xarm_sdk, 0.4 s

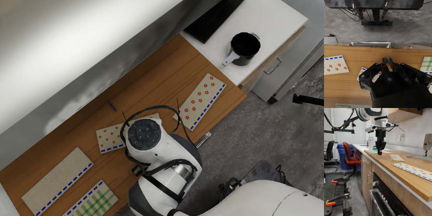R 455 65 78, 0 -1 -100, -2 100 -1, 20. Camera 325 141 907, 28 -26 -93, -68 -73 0
arm.set_servo_cartesian([455.4, 64.8, 78.1, -179.3, 0.0, -179.1])
arm.set_gripper_position(194)

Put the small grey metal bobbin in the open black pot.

arm.set_servo_cartesian([462.6, 2.8, 117.7, -179.9, 0.0, -179.2])
arm.set_gripper_position(0)
